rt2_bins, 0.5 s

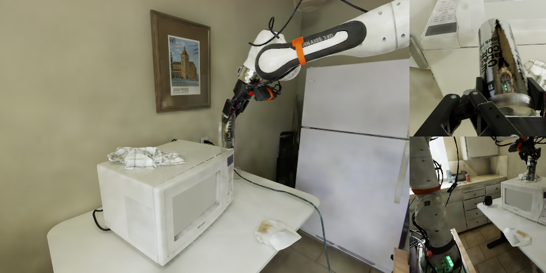R 681 49 489, 47 3 -88, -8 100 0, 56. Camera 188 700 608, 68 -70 -23, -72 -70 -1

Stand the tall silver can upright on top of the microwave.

0 185 112 125 129 128 122 93
